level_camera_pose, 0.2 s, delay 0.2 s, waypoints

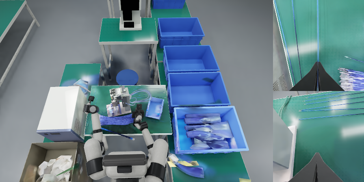R 1 1255 592, -17 46 87, 98 18 10, 0. L -383 1238 574, 8 93 36, 99 -2 -16, 1. Camera 1288, 0 85 53, 100 0 0
R500814398483546587598518510000 L404810393508593536599498484001

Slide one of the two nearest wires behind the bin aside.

R502814408481545587598518512000 L404810393508593536599498484000
